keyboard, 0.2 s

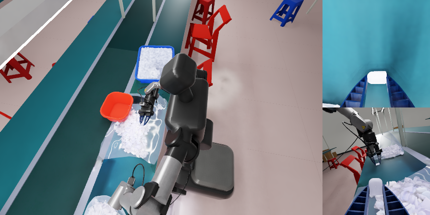R -136 1062 541, -20 0 -98, -95 26 19, 21. L -209 1201 71, 0 100 0, 98 0 -19, 30. Camera 1203, 0 84 54, 100 0 0

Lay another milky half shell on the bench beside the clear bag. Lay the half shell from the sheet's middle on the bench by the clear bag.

R> x4 L> f1 s1 x5
